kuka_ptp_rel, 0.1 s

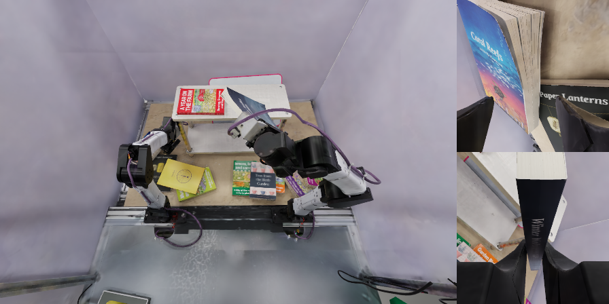R joints 86 80 122 -77 65 -15, 177 -111 484, 92 27 -27, 38 -59 71, 15. L joints -4 98 60 -26 -28 34, 355 381 73, 38 45 -81, -39 -71 -58, 71. Camera -176 -3 952, 49 1 -87, 0 -100 -1

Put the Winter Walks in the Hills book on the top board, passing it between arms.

R: PTP_REL {A1 -1.91, A2 0.41, A3 -0.69, A4 1.15, A5 0.49, A6 -3.90}
R: GRIP(0.0)
L: GRIP(72.1)
